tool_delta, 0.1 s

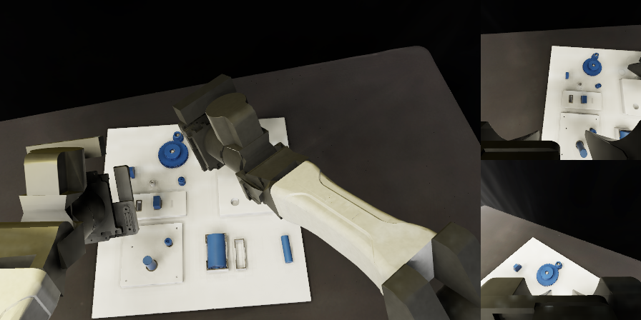R -70 648 361, -54 52 66, 77 0 64, 33. L -219 624 203, -8 82 57, 99 -1 15, 74. Camera 754, 0 89 45, 100 1 0

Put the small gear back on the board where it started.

R500496519499497501501 L502472462504509499500
